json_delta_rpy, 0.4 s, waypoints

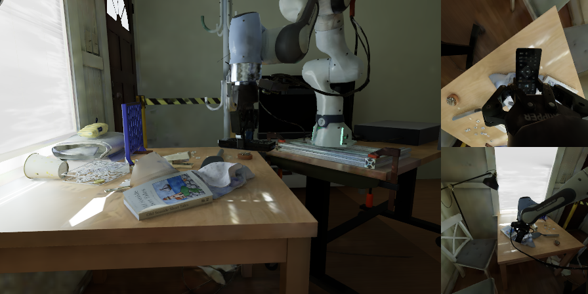R 635 137 139, 0 1 -100, 92 39 0, 55. Camera 1162 720 278, -59 -79 -19, -80 60 -1

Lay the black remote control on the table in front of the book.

{"arm": {"position": {"x": 44.2, "y": 96.2, "z": -56.6}, "rotation": {"roll": -0.2, "pitch": 0.6, "yaw": -0.6}, "grip": 0.17}}
